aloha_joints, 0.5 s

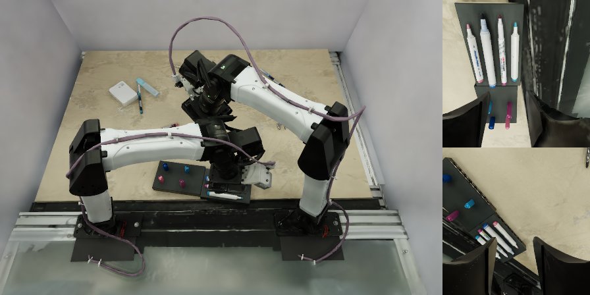R joints 50 104 102 -68 2 5, 244 -10 185, 24 24 -94, 70 -71 -1, 49. L joints -75 106 91 -64 4 23, 94 -40 118, -4 -20 -98, -99 14 1, 49. Camera -186 -36 830, 49 -1 -87, -1 -100 0
[-1.314, 1.851, 1.585, -1.119, 0.077, 0.402, 0.56, 0.879, 1.807, 1.788, -1.182, 0.041, 0.095, 0.56]

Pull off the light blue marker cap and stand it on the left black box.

[-1.309, 1.805, 1.626, -1.183, 0.083, 0.420, 0.57, 0.879, 1.807, 1.788, -1.182, 0.041, 0.095, 0.57]
